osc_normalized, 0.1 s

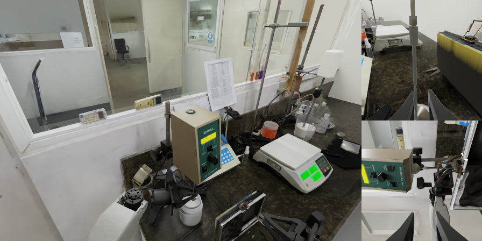R 439 -171 231, 70 71 0, -1 1 -100, 23. L 593 14 149, 21 -97 -7, -98 -21 -2, 16. Base. Camera 150 59 690, 88 0 -48, 0 -100 0

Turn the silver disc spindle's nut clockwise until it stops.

[0.000, 0.000, 0.000, 0.000, 0.000, 0.000, 0.48, -0.001, 0.003, 0.007, 0.003, -0.006, -0.006, 1.00, 0.000, 0.000, 0.000]
